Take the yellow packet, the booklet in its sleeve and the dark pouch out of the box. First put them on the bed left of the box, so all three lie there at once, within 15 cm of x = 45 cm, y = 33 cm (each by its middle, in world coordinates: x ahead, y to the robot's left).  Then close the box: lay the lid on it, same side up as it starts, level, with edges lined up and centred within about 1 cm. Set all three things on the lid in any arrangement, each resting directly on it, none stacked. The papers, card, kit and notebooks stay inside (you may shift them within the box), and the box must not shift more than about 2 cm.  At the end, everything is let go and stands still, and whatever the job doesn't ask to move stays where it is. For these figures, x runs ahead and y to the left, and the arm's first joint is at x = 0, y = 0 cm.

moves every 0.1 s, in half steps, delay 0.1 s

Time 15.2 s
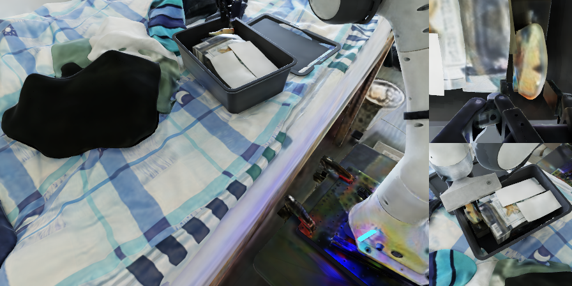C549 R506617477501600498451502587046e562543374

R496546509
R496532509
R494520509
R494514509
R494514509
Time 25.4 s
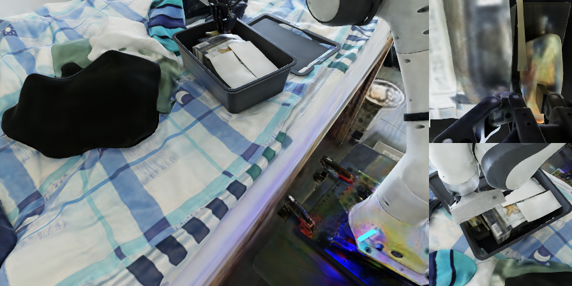C549 R502624476500600500450500586022e561542372

R494388501
R489358483
R484342468
R478368426500498500490
R474398390502496498490
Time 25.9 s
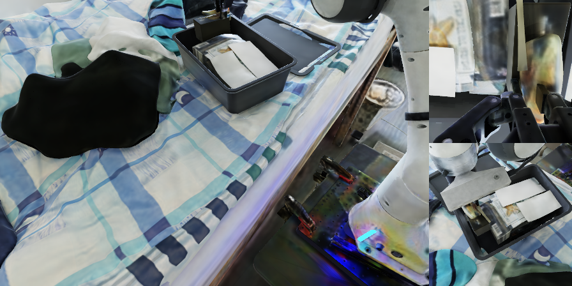C549 R500603472499600499449500586022e562540370

R473446355501494496490
R478484328501494494490
R485508313501494494490
R488520312503492496490
R490522310504492499490
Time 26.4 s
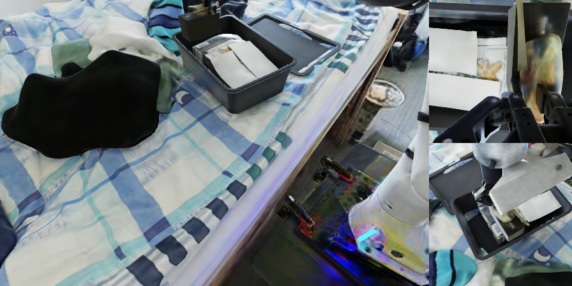C549 R491591443500600498445502584022e567526353

R490522310506492501490
R488518312508490502490
R487516314508490502490
R485514315508490502490
R484514321510492502490
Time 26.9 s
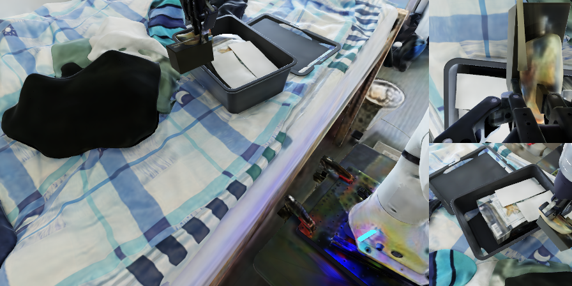C549 R486593407501600496440504580022e578516337

R481514325510492502490
R480514328510492502490
R478514330509492504490
R475512334511492504490
R473512335511492504490
